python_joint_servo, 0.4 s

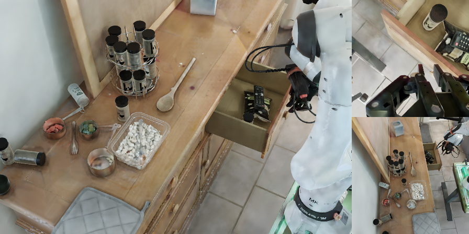R joints -33 18 -32 -142 54 145 25, 216 -395 215, 31 14 -94, 67 -73 11, 22. Camera 20 768 1462, 33 -55 -77, -85 -52 0
arm.servo_j([-0.579, 0.313, -0.559, -2.473, 0.945, 2.523, 0.440])
arm.gripper.move(0.022)

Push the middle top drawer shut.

arm.servo_j([-0.702, 0.577, -0.413, -2.416, 1.563, 2.558, 0.487])
